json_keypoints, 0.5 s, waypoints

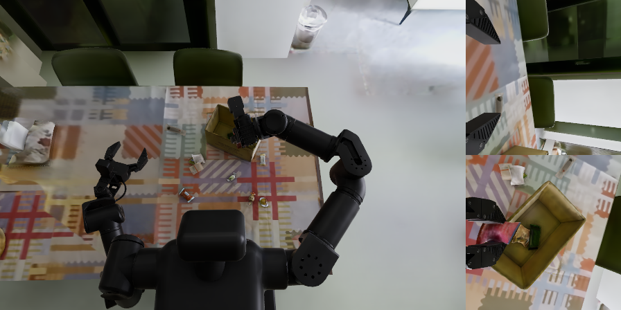R 479 -100 201, 27 7 -96, 30 -95 2, 31. L 483 349 151, 93 -25 -27, -26 -97 -2, 108. Camera 30 -44 1237, 34 -2 -94, -2 -100 1
{"right": {"points": [446.1, -108.0, 316.5, 471.5, -75.7, 201.0, 486.7, -124.0, 201.9]}, "left": {"points": [371.0, 378.0, 183.7, 466.0, 286.9, 149.9, 499.2, 410.3, 152.2]}}

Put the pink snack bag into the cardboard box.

{"right": {"points": [493.9, -119.0, 313.4, 529.3, -88.2, 200.6, 540.0, -133.1, 201.2]}}
